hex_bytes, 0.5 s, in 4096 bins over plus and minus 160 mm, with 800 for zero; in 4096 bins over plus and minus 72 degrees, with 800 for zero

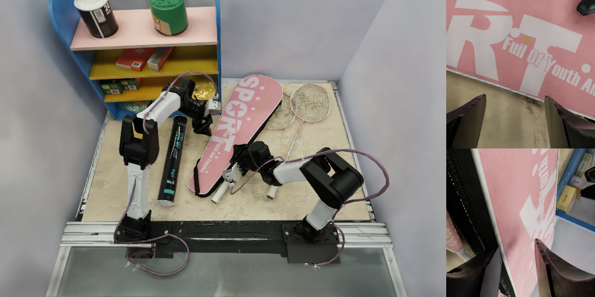R 54 903 491, -65 56 51, -44 -83 34, 32. L -55 869 589, 76 65 -4, -2 -5 -100, 60. Camera 954, 0 87 49, 100 0 0

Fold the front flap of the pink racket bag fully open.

7E9A098747F78087FCA168008008008008008004C1
